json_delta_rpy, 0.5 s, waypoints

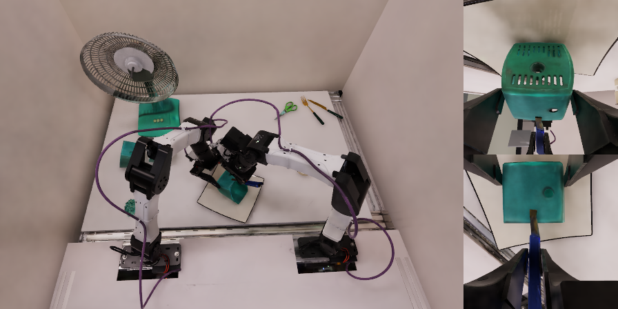R 217 -13 148, 20 28 -94, 80 -60 -1, 13. L 262 50 84, -27 -34 -90, 79 -61 -1, 77. Camera -210 42 964, 55 -3 -84, -5 -100 0

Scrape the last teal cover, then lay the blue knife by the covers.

{"right": {"position": {"x": 17.1, "y": -16.9, "z": -2.0}, "rotation": {"roll": -0.7, "pitch": 0.1, "yaw": -3.8}, "grip": 0.00}, "left": {"position": {"x": 0.3, "y": 0.7, "z": 0.1}, "rotation": {"roll": -0.1, "pitch": -0.7, "yaw": 0.0}, "grip": 0.66}}
